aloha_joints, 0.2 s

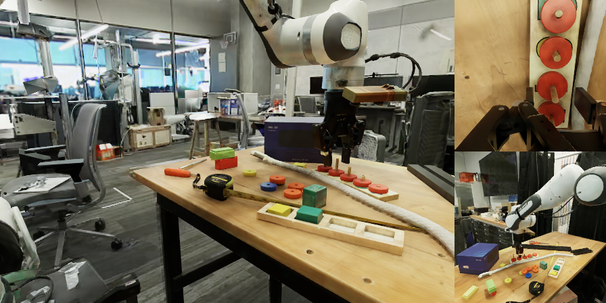R joints 13 34 -11 -92 8 126 -71, 696 47 48, 3 0 -100, -94 35 -3, 45. Camera 58 -288 220, 64 74 -21, 75 -66 -1
[0.230, 0.588, -0.198, -1.603, 0.144, 2.204, -1.236, 0.56]

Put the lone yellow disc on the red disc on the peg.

[0.268, 0.477, -0.200, -1.627, 0.117, 2.112, -1.188, 0.55]
